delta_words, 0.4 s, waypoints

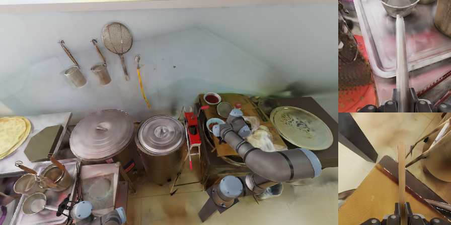R 408 1087 662, -16 97 -16, -67 0 74, 10. L -592 1119 192, -59 80 10, 17 1 99, 20. Camera 1198, 0 74 67, 100 0 0

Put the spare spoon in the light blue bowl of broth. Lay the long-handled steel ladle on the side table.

R right 29 up 91 away 99 tipaway 1 cw 28 tipleft 2 close 10 L left 25 up 166 tipaway 1 ccw 11 tipleft 7 close 19
